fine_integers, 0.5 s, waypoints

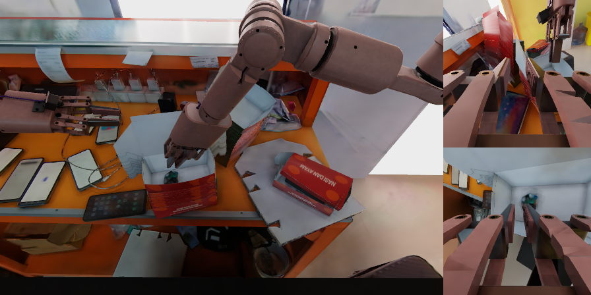R 379 115 193, 16 49 -86, 29 -85 -43, 12. L 444 252 276, 24 -93 -27, -94 -16 -30, 22. Base. Head 0 46. Camera 58 0 575, 69 0 -72, 0 -100 0
37887,11457,19325,-26121,-3361,-3172,1170,44388,25190,27569,14545,-15484,14195,2176,0,0,0,-9,7987

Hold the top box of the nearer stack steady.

36690,10254,19125,-25564,-3764,-4466,1190,44399,25153,27618,14598,-15436,14242,2260,-2,-3,-3,-4,7967
